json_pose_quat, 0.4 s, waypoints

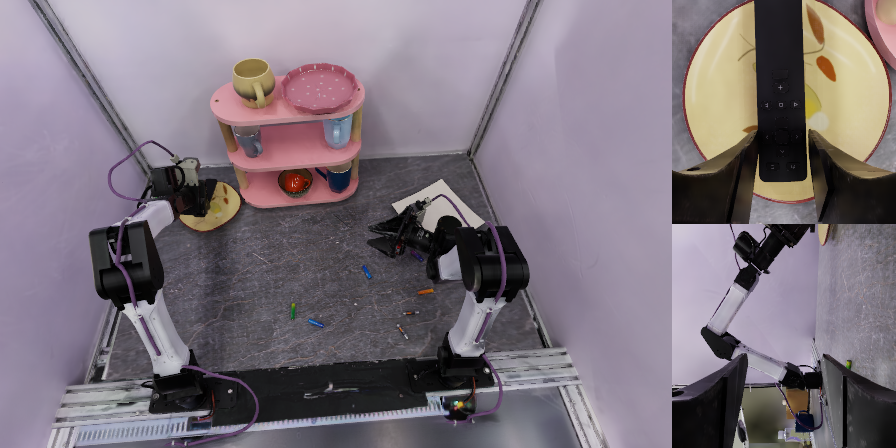R 330 -153 142, 50 87 -1, -2 0 -100, 61. L 525 349 70, 74 -11 -66, -15 -99 0, 38. Camera -176 -25 925, 57 -3 -82, -7 -100 -1
{"right": {"position": [0.330, -0.153, 0.142], "rotation": [0.681, -0.685, 0.190, -0.175], "gripper": 0.061}, "left": {"position": [0.525, 0.349, 0.070], "rotation": [0.030, 0.908, -0.071, 0.411], "gripper": 0.038}}

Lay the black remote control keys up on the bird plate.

{"right": {"gripper": 0.062}, "left": {"position": [0.516, 0.346, 0.044], "rotation": [0.031, 0.908, -0.071, 0.412], "gripper": 0.000}}
